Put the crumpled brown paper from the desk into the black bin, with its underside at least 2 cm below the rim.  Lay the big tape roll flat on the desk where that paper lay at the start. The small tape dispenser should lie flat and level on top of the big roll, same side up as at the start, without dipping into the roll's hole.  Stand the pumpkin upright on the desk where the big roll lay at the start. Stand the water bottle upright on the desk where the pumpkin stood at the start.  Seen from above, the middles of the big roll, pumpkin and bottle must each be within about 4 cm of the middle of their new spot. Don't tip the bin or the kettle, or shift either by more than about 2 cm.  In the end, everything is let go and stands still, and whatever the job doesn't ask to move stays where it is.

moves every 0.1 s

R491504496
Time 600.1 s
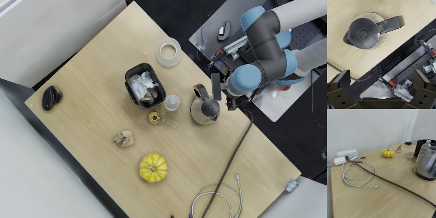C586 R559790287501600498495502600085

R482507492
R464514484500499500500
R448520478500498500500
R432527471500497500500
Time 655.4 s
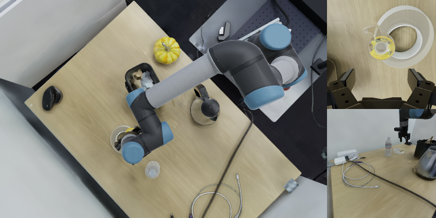C586 R460839249485596523418501443072

hold
hold
hold
hold
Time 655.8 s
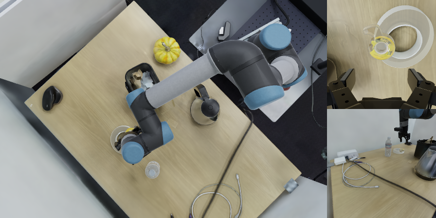C586 R460839249485596523418501443072

hold
hold
hold
hold
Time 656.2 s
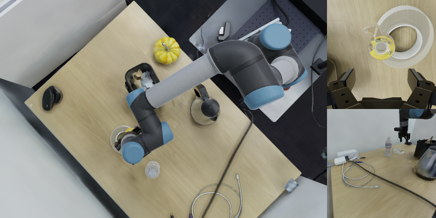C586 R460839249485596523418501443072

done
